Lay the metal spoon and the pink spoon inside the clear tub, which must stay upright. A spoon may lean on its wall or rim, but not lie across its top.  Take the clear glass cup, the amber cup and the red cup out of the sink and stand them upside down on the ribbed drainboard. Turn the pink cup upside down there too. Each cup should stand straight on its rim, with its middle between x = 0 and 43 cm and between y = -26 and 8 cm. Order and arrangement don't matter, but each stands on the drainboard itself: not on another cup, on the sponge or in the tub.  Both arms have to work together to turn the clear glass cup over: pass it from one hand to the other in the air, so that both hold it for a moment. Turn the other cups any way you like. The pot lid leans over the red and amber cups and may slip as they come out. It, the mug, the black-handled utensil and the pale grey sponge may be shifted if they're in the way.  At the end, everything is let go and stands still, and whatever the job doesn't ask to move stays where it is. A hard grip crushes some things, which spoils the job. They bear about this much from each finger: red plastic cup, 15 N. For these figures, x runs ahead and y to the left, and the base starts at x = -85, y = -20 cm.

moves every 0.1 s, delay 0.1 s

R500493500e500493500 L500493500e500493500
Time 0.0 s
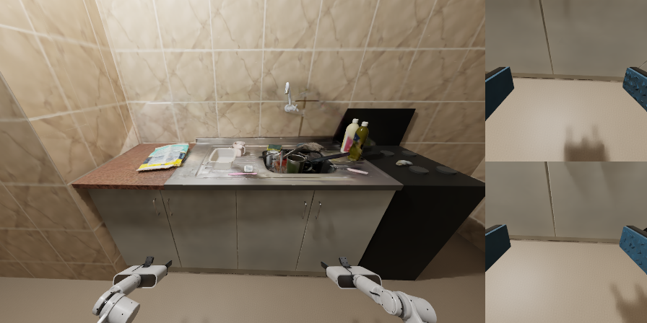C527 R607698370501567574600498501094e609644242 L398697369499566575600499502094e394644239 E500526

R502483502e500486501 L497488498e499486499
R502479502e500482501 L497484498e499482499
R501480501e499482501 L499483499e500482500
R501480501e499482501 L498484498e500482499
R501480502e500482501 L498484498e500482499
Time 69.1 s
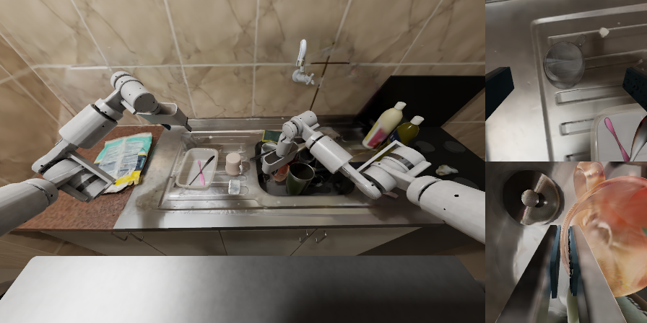C548 R544662375501598519585489551006e591588311 L432615405510586550599497485094e388577316 E500549

R497458501 L516491490499500488500
R498450501 L519488488498499485500e501513496
R496450502500502503500 L522486486497500482500e501516494
R494454501499503506500 L525485484497500480500
R488458502498505513500 L526487484498499479500
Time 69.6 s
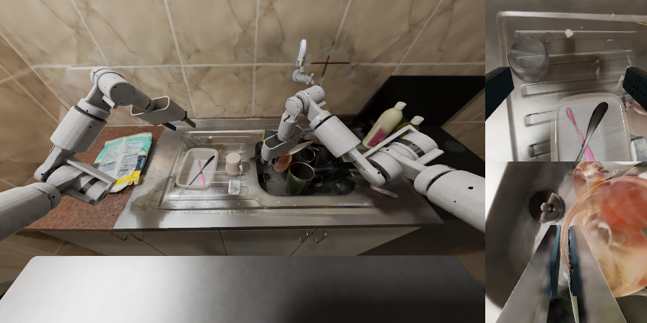C548 R542639375498598519586492550006e590579314 L441608399532582547595470487094e386583314 E500549

R483460503497508520500 L525489484498499478500
R481467503497510525500 L525492484497500478500
R479472503497511527500 L524494484497500478500
R479477503496511527500 L524496485497499478500
R478477504496510527500 L524497485497499478500
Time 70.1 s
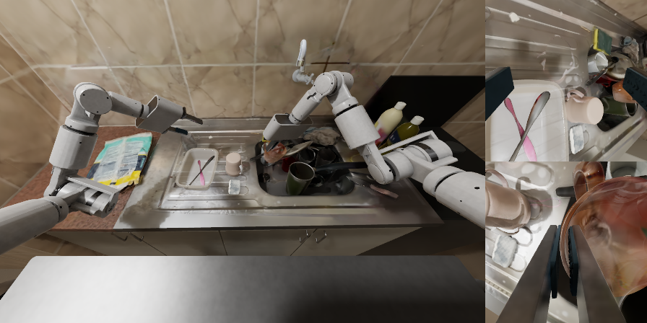C548 R530619376458589517588535533006e597582314 L456603390564562544573432490094e386597306 E500549

R479478503496510527500 L523498485497500478500
R478478503496511527500e498535486 L522499485497500478500
R479478503496511527500e493537483 L522500485497499478500
R478479503496511527500 L522500485497499478500
R478478503496510528500 L522500486497500479500
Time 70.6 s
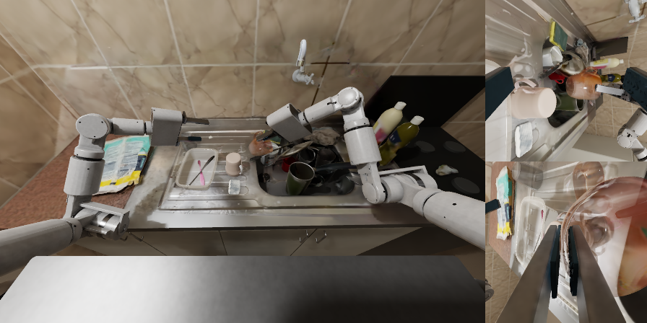C548 R518607378424560525564576513006e597598306 L468602382584534542539408495094e393614294 E500549

R478478503496510528500 L522500486497500479500
R479479503496511527500 L519500487497499481500e527524473
R480479502496510526500 L516500489498499483500e525520475
R484483502496508521500 L513500492498500486500
R487486502497507517500 L511500493498500489500
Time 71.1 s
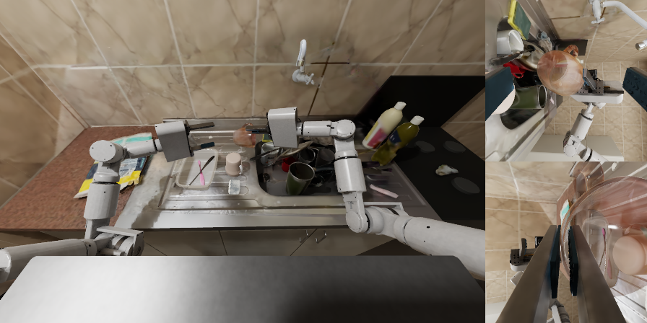C548 R508597380410525536527596500006e589613295 L477601376590508542510401498094e403625282 E500549

R490489501499505512500 L507500495499500493500
R494494500499503508500 L504500497499500496500
R497497500499501503500e502503497 L502500499
Re505501501 Le495501498
Le495501499
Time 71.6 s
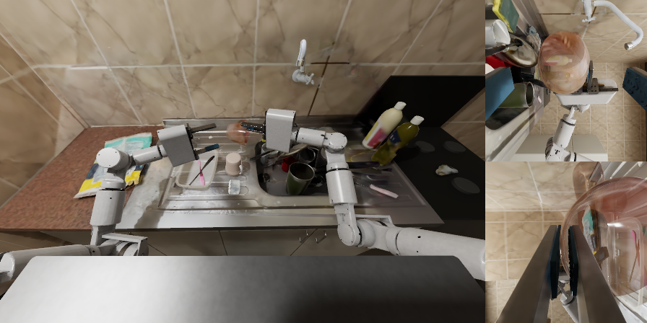C548 R504593380410512541511599496006e583617288 L480601374591500542501400499094e406627278 E500549

hold
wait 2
L503501501
L507503502
L515504505500499499500
L523505508
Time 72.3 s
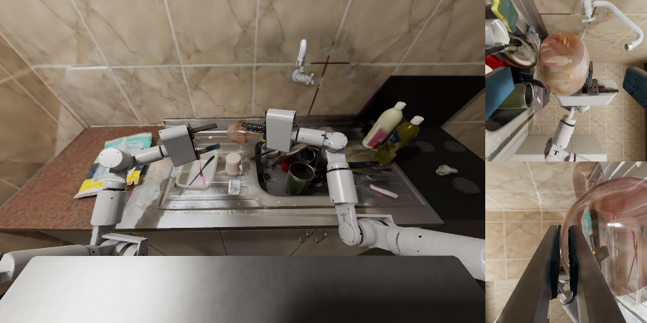C548 R504593380410512541512599496006e584617288 L482601375591500542500400500094e407627279 E500549

L528505511e507496508
L530503513e504494511
L527501512
L523500511
L517500507
